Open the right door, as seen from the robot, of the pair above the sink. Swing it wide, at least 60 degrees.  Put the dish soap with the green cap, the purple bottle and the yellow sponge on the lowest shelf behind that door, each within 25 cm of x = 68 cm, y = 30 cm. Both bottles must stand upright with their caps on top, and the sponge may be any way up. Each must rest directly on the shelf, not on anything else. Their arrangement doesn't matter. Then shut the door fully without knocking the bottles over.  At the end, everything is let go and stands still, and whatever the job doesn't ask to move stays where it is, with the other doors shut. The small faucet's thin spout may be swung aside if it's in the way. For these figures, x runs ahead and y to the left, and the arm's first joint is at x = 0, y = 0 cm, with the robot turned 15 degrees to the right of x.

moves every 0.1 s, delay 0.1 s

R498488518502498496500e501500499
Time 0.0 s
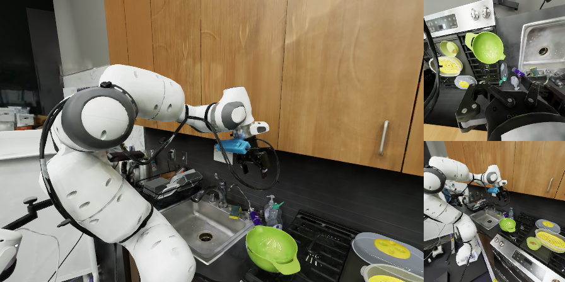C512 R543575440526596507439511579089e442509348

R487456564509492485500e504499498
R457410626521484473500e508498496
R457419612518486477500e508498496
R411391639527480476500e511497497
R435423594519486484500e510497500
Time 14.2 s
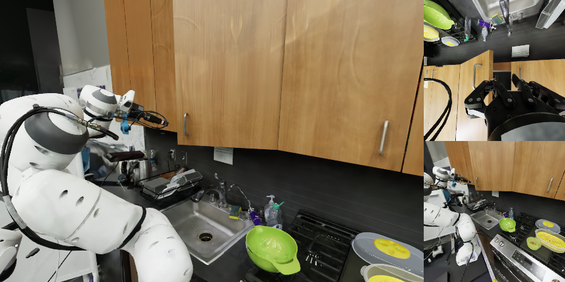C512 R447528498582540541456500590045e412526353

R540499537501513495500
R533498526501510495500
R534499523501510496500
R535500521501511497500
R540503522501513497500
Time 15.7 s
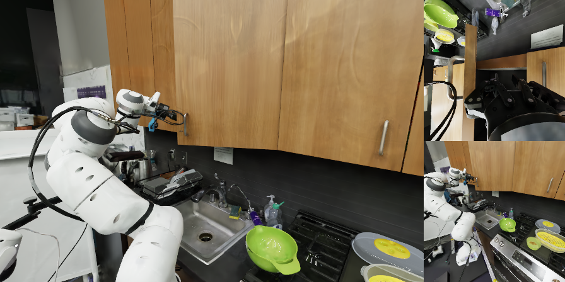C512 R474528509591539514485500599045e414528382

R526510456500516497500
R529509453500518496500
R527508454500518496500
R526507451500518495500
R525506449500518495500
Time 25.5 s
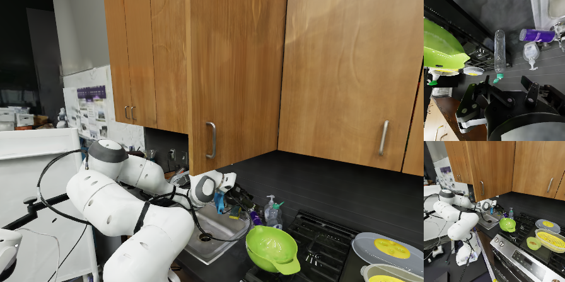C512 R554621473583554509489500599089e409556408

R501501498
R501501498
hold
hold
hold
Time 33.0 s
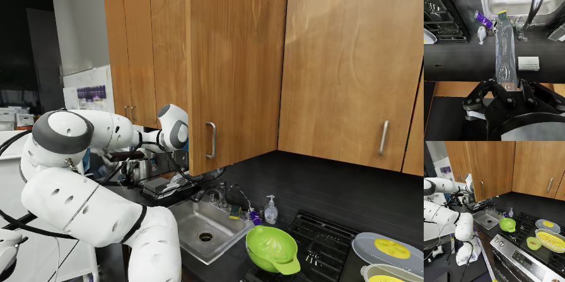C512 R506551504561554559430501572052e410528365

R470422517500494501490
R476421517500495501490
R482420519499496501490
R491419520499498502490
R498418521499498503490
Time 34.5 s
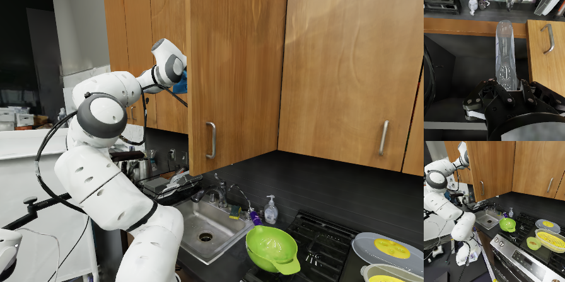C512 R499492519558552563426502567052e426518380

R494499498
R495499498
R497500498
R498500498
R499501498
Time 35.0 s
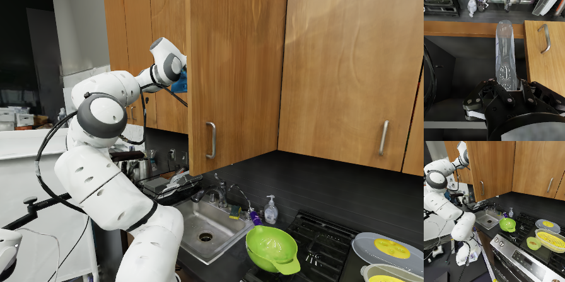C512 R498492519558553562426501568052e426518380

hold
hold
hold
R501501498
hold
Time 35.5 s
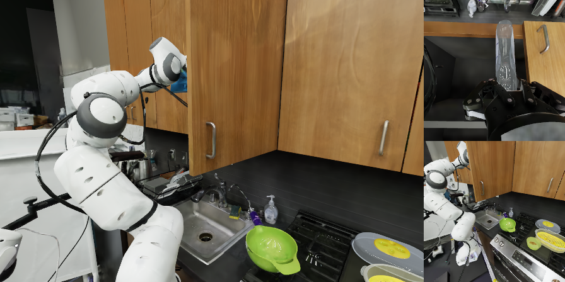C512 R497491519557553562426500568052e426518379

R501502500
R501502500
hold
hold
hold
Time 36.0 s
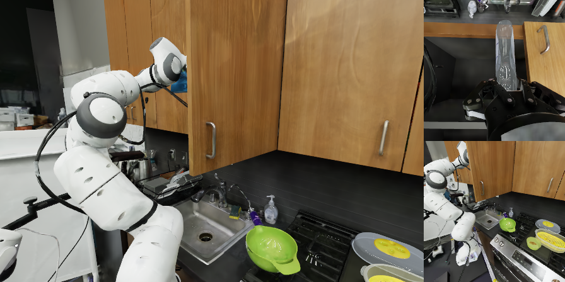C512 R497492518557554562426500568052e426518379

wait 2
R511499510500501500490
R521500519
R532500529500502500490
R539497537501503500490
R537493536502503500490
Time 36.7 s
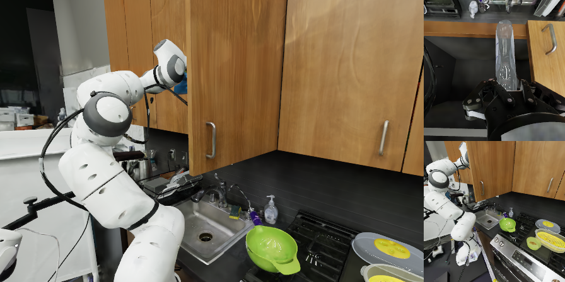C512 R503495523558555560427502569052e430517384

R536490536503502500490
R535489535503502500490
R530489532503502500490
R529493531502502500490
R527496528
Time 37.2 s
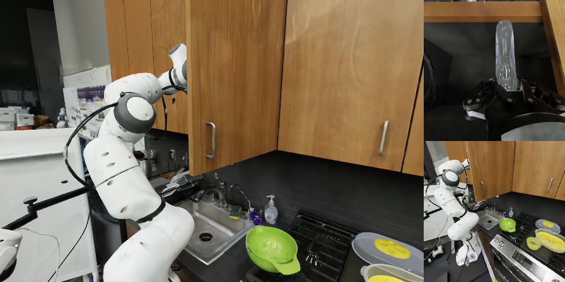C512 R516494534559554559429500570052e441518395

R521499524501502500490
R515506517
R508511512
R504514510
R503515509
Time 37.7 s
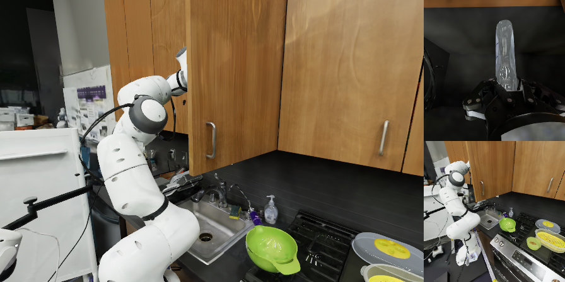C512 R521496539560554559429501571052e446519401

R504516508
R504516507
R503513507
R503513506
R503512505
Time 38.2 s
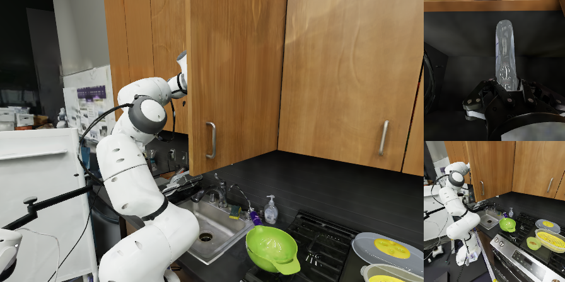C512 R521500540559555559429501571052e445519401

R504510504502502499490
R505507503502503499490
R505506502501503499490
R505505502501503499490
R505505502
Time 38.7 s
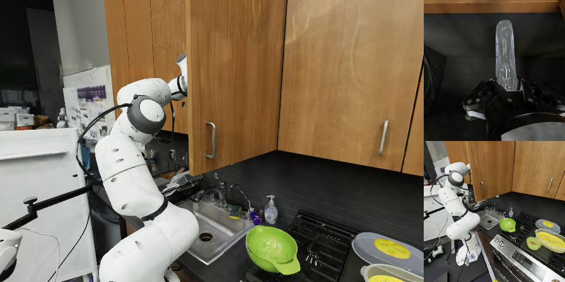C512 R521501541559555560429500570052e444519401

R505505502
R504505502
R504505503
R503505502
R503505502
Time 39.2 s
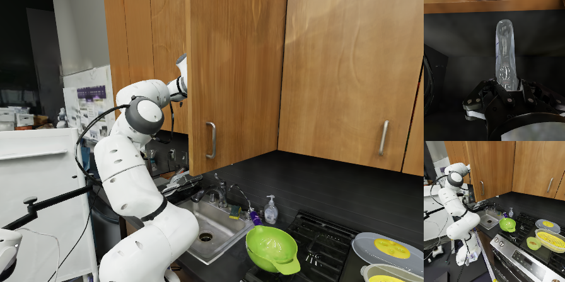C512 R521501541561553559431500572052e443520401

R502505502
R502505502
R502505501
R502505501
R502505501499500501525
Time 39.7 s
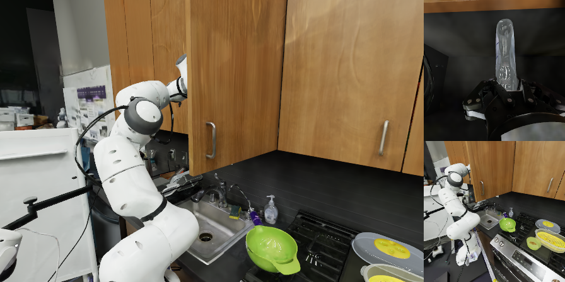C512 R522501541561553559431500572052e442521402

R501505501499500501525
R501505501499500501525
R501505501499499501519
R499499501500499501506
R498494501
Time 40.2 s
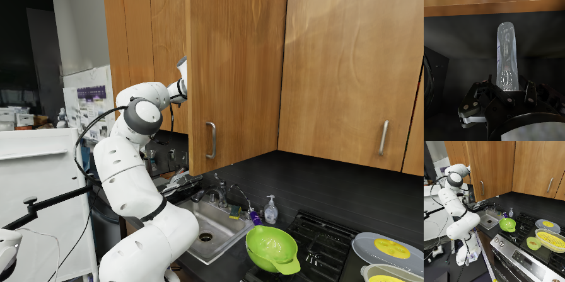C512 R523504541562554557432500573076e442521402

R497493501
R497493501
R497494501
R498496500
R499498500
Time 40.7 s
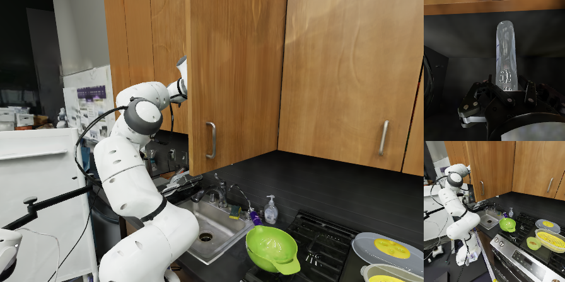C512 R522503541562553558431500573076e442521402

hold
R492492492
R484483485
R475480475498498500500
R468479466496498500500
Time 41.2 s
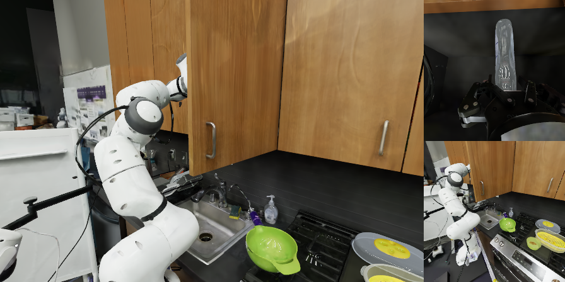C512 R520500540561553559431499572076e442520401

R472486468496498499500
R480508467493496499500
R489529467491494498500
R496537470490494498500
R499545474491494497500
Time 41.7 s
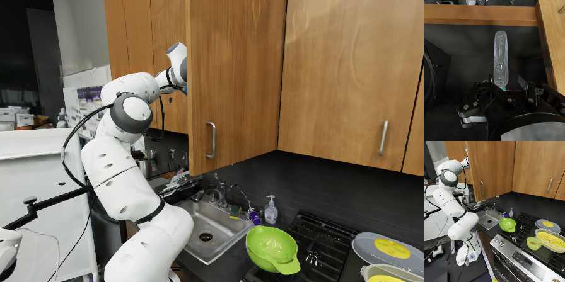C512 R510497530557557560426503567076e437517391

R501548478491493495500
R502552479491492494500
R503541483494494495500
R501541483495495493500
R498541482495495490500
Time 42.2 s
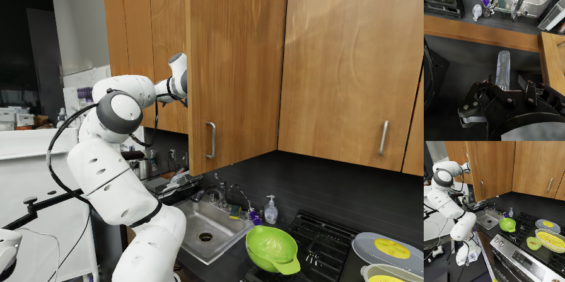C512 R510511525553561559421510560076e432516383

R496546481494494488500
R497536481495497489500
R497536479496497487500
R496537477496497485500
R495542476496496483500
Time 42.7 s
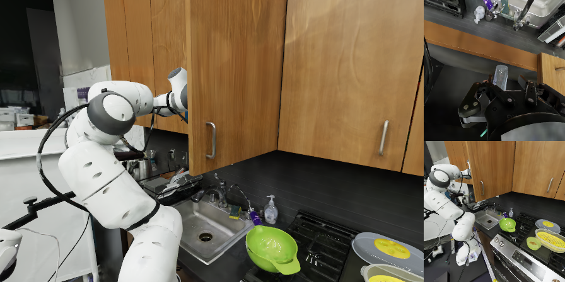C512 R508526524552560561417519553076e429516378

R496533477497498486500
R496534476497498485500
R495534476497498484500
R493539477496496482500
R494532479497497485500
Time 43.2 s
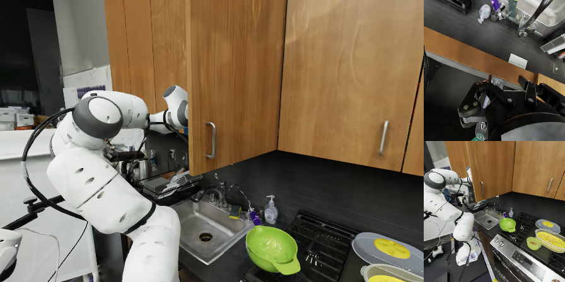C512 R506540521556555562417532547076e422519374

R492534479497497484500
R491535479497497482500
R489539479497496480500
R492531480497497483500
R493529480497497483500
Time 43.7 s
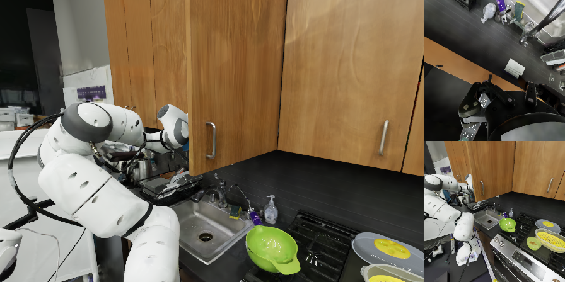C512 R502555518560548564420544541076e416523373

R494524481498497484500
R494522483498497484500
R495520483498498485500
R497516484498498486500
R500508486499499488500
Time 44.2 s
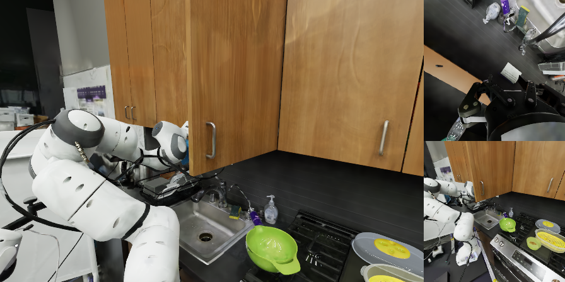C512 R498566516562542566424554536076e410528373

R501505487500499489500
R502504488500500490500
R501504489500500490500
R501505489500500490500
R501504489500499490500
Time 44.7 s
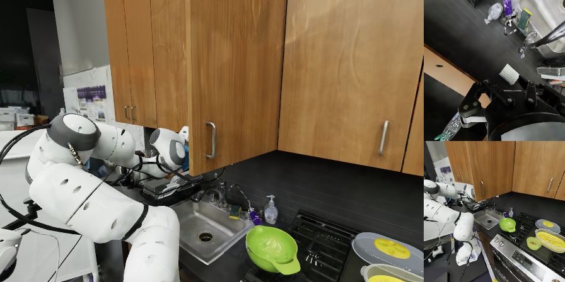C512 R497570514563539567427560534076e407532373

R501504489501500491500
R502501489501500492500
R502499490501500493500
R503496490501501494500
R503495491501501494500
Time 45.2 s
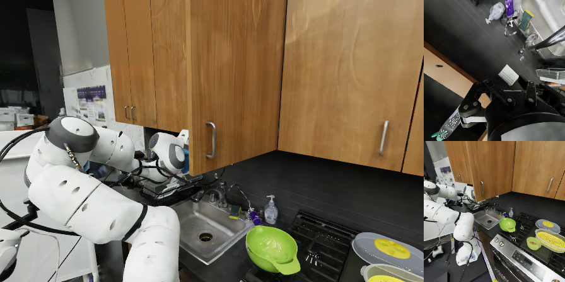C512 R497572514564538567429562533076e406534374

R502495491501501494500
R502495491501501494500
R502495491502501495500
R502496493502501497500
R501497495
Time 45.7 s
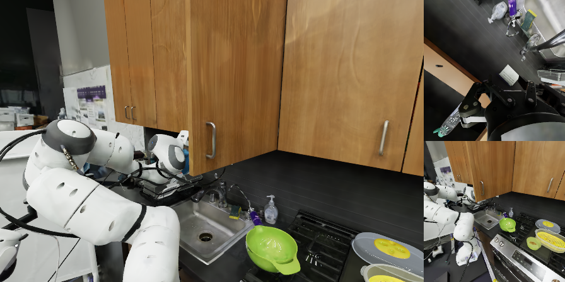C512 R497572512566534567432565534076e404536373

R500498497
R499498499
hold
R498501501
R497502501
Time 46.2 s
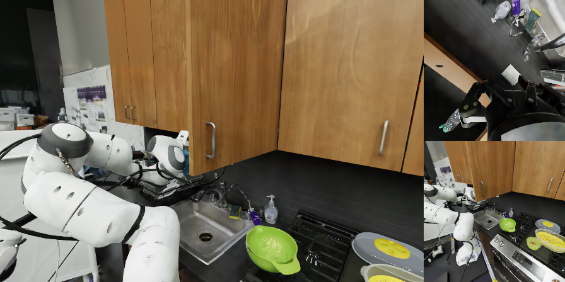C512 R498570511567532567433566535076e402538373

R497504501
R497504501
R499504501
R500504501
R500503501
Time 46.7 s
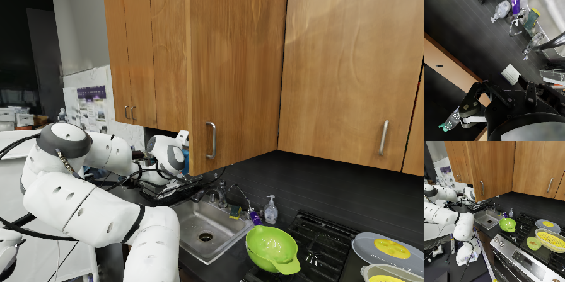C512 R498571511566532567433565535076e403537373

R500502501
hold
hold
hold
hold
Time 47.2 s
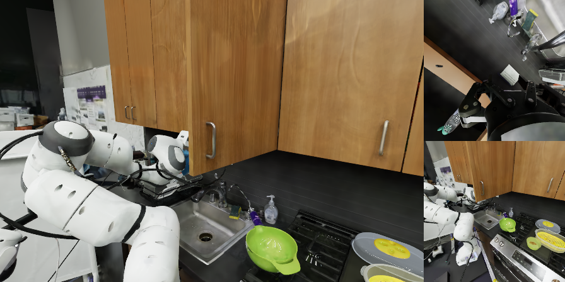C512 R498572511565534568431564534076e404536373

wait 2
R503500501498500498500e499502503
R512505501496502498500e500503510
R526512501493505498500e502504520
R544522502489509499500e506507534
R560533503484512500500e510509548
